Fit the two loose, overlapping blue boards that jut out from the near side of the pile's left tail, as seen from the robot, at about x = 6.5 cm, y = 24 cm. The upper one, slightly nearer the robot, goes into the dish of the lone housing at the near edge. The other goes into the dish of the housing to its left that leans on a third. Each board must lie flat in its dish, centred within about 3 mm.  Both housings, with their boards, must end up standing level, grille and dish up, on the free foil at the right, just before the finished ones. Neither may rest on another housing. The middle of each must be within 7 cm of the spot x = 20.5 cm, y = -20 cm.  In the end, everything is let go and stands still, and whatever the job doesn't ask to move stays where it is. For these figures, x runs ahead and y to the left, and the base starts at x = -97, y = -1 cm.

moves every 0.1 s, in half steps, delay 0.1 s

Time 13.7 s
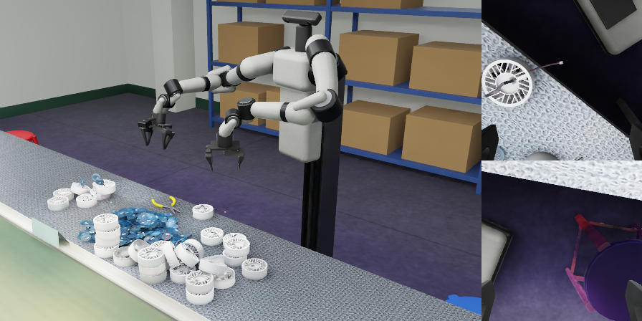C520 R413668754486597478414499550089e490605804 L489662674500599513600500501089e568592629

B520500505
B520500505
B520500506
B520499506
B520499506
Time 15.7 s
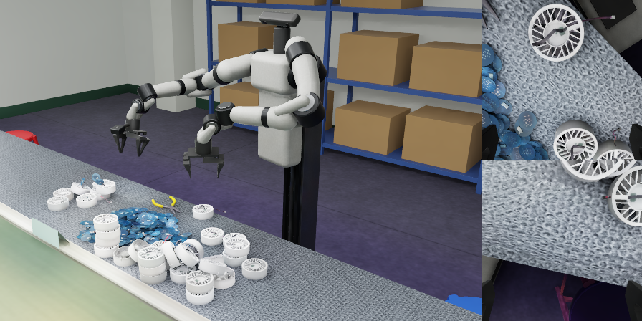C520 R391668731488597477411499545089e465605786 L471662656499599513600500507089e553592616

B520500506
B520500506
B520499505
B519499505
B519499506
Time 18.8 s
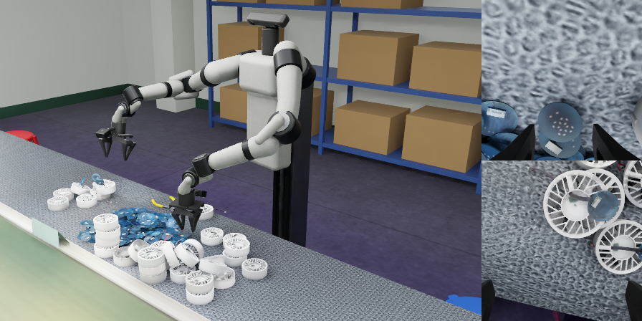C520 R380668720488597477409499542089e453605776 L459700632501600500592499461039e535605615

L496500499
L496500499
L497500497
hold
hold
hold
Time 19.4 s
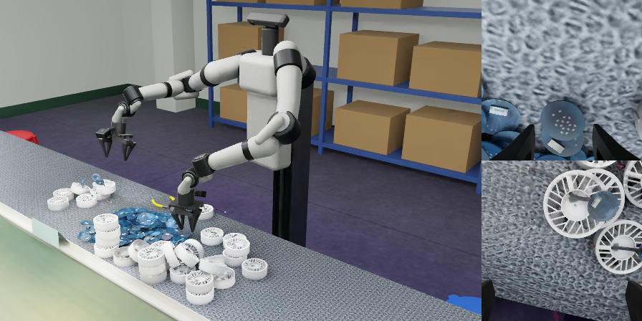C520 R380668720488597477409499542089e453605776 L458700631500600500592499461039e535605615

hold
L498508499
L497514500
L497512503
L498510506
L497512503
L499512502
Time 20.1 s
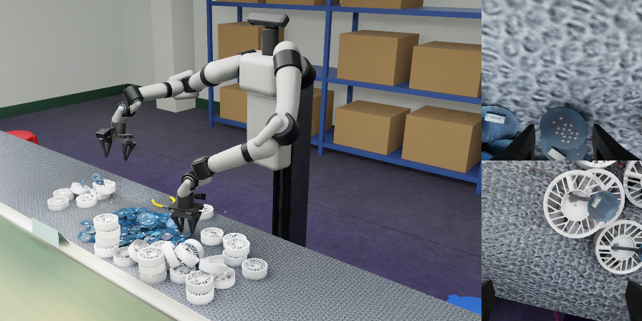C520 R380668720488597477409499542089e453605776 L458703631500600500592499461039e535606616

L500512503
L499506502
hold
hold
hold
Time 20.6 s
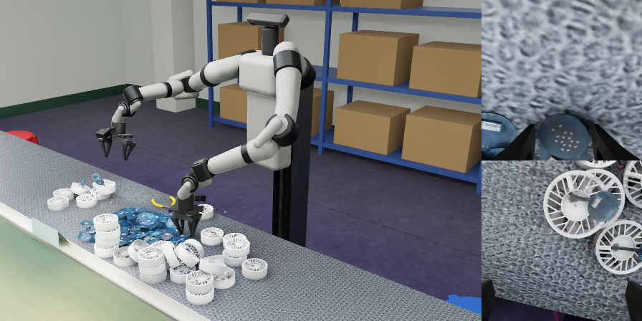C520 R380668720488597477409499542089e453605776 L458704631501600500592499461039e534607617

L499502502499500502487
L499502502499500502487
L502502501500502500493
hold
hold
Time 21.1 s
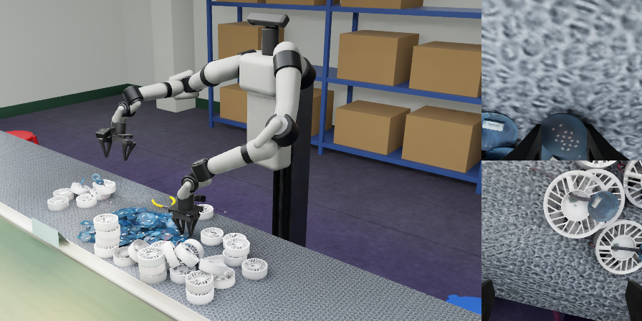C520 R380668720488597477409499542089e453605776 L457704631500600500592500460029e535606616

hold
L502500501500500500507
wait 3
L500490500
L502480501
L504454511
L508434512
L521438546489488501500
L532450577476476503500
L545476608475476505500
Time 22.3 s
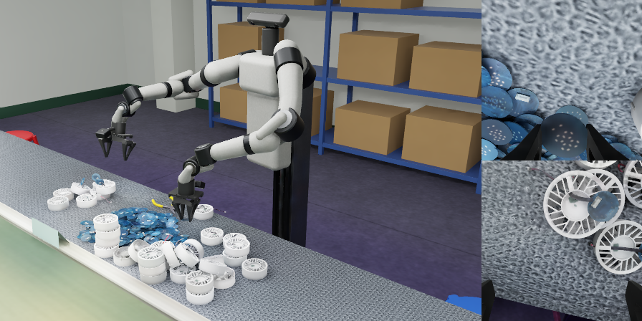C520 R380668720488597477409499542089e452605776 L458692638497600493594500466029e537603614

L539486606474474506500
L527488599478476508500
L520488598482480506500
L512492573485484506500
L509500557488488505500e431500541
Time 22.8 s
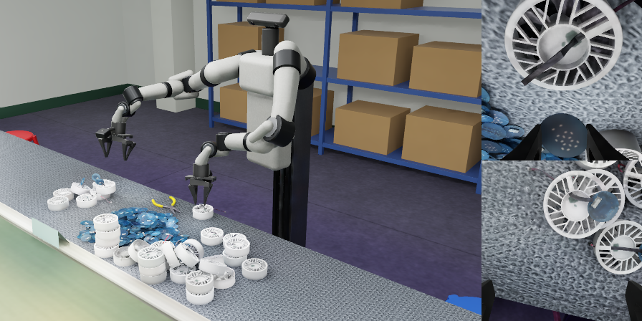C520 R380668720488597477409499542089e452605776 L467689663496595470599501488029e530610622

L507516535493492502500e446494530
L499524523
L494520510
L504520508
L502510504e489494504
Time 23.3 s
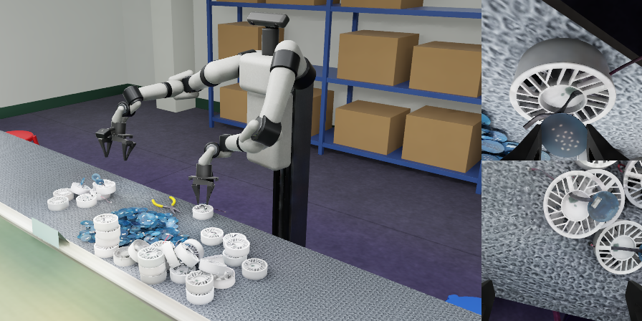C520 R380668720488597477409499542089e452605776 L469694667496594467600501492029e522611627

L500504503e487490502
hold
hold
hold
hold
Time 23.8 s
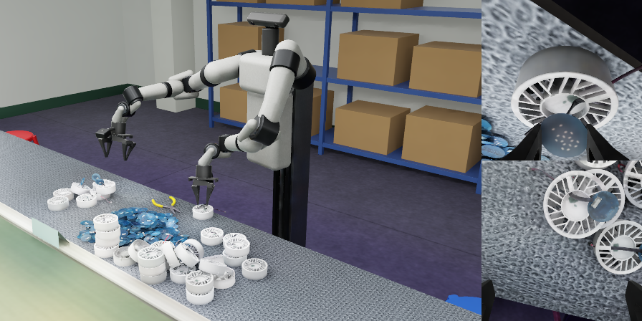C520 R380668720488597477409499542089e452605776 L469694668496594467600501492029e521611628

hold
hold
hold
L502506501
L500512503
L500514506
